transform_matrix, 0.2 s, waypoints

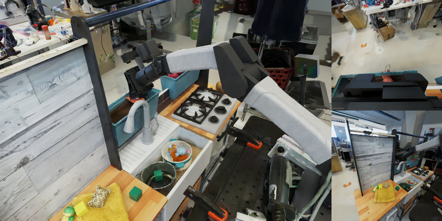R 669 -74 275, 77 8 -64, 1 -99 -11, 20. Camera 132 436 777, 47 -63 -61, -80 -60 0
matrix: 0.640 0.013 0.768 0.669 -0.078 -0.994 0.082 -0.074 0.764 -0.113 -0.635 0.275; gripper: 0.020

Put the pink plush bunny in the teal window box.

matrix: 0.653 0.003 0.758 0.670 -0.091 -0.992 0.082 -0.073 0.752 -0.123 -0.647 0.271; gripper: 0.000
